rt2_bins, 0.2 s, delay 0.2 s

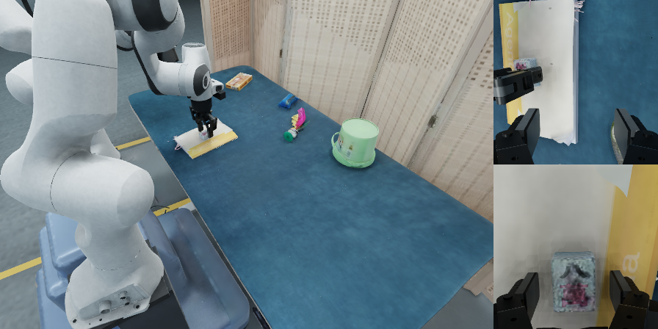R 390 184 42, 0 0 -100, 25 -97 0, 52. L 368 341 147, 8 -49 -87, -12 86 -50, 52. Camera 81 -673 692, 37 64 -68, 86 -51 -1

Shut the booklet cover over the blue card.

0 129 119 158 128 128 128 99 128 128 128 128 128 128 98
